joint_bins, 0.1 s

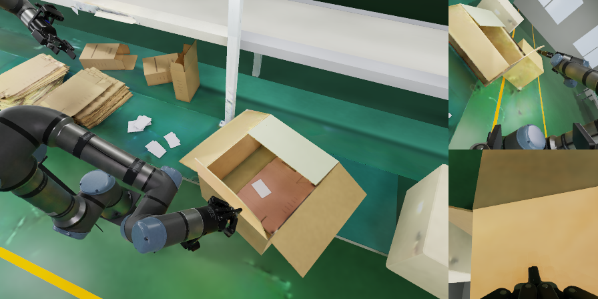R joints -179 -88 -116 -24 129 145, 47 -838 349, 64 -50 -58, 62 79 1, 0. L joints -80 -85 -85 -157 35 100, 329 -19 497, -33 -89 -32, -67 -1 74, 75. Camera -237 -911 1115, 52 22 -83, 38 -92 0

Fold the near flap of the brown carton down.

131 128 129 127 125 130 0 128 128 128 128 128 128 219
